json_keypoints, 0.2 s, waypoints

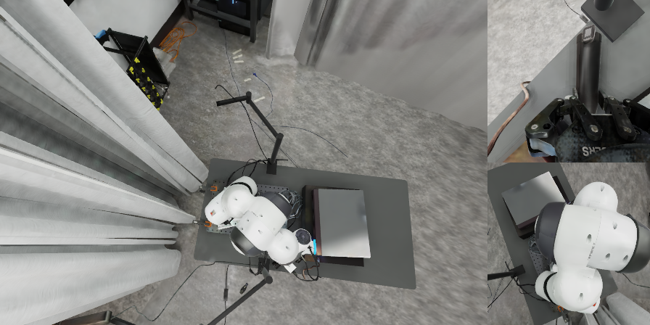R -203 -319 822, -25 1 -97, 69 70 -17, 40. Camera -161 -72 2228, 30 4 -95, 12 -99 0
{"arm": {"points": [-172.2, -320.3, 938.2, -223.2, -340.2, 827.4, -182.1, -298.3, 817.0]}}

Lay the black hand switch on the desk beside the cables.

{"arm": {"points": [-172.0, -320.2, 938.1, -211.6, -328.4, 824.3, -193.4, -309.8, 819.8]}}
